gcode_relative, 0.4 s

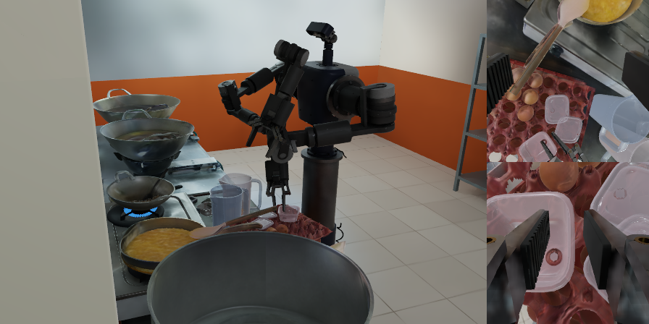R 329 270 198, 19 62 -76, 87 -47 -16, 26. L 467 380 476, 45 0 -89, 50 -83 25, 75. Camera 990 1675 950, -32 -88 -34, -94 34 0

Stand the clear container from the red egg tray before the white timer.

T1 G91 G1 X-2.0 Y-0.2 Z-4.4 A0.2 B0.4 C-0.1 S5.3
